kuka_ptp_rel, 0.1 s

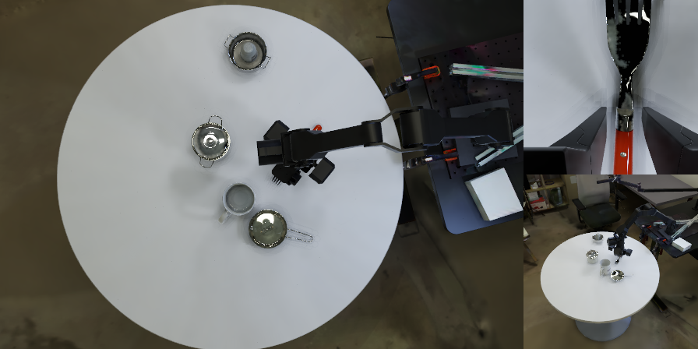R joints -4 145 95 -41 0 -45, 436 -30 18, -1 0 -100, 66 -75 0, 24. Camera 546 57 1468, -1 -3 -100, -99 17 0

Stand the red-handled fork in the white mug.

PTP_REL {A1 -0.01, A2 0.18, A3 -0.03, A4 0.17, A5 0.00, A6 -0.02}
GRIP(10.3)
